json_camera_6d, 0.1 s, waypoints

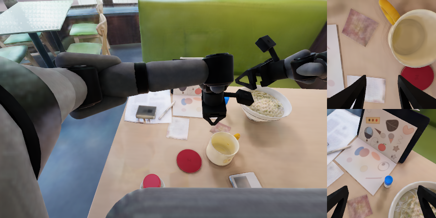R 299 -117 581, -43 -1 90, 82 -41 40, 89. L 169 31 555, 20 67 72, -11 74 -66, 41. Base. Camera 565, 0 -70 -72
{"right": {"position": [0.299, -0.117, 0.581], "rotation": [-0.364, -0.913, -0.182, 0.824, -0.407, 0.395], "gripper": 0.089}, "left": {"position": [0.169, 0.031, 0.555], "rotation": [0.974, -0.054, -0.222, -0.110, 0.744, -0.659], "gripper": 0.041}, "base": [0.000, 0.000, 0.000]}

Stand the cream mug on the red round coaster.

{"right": {"position": [0.299, -0.116, 0.581], "rotation": [-0.370, -0.912, -0.178, 0.823, -0.410, 0.393], "gripper": 0.089}, "left": {"position": [0.200, 0.037, 0.535], "rotation": [0.968, -0.043, -0.245, -0.132, 0.746, -0.653], "gripper": 0.042}, "base": [0.000, 0.000, 0.000]}
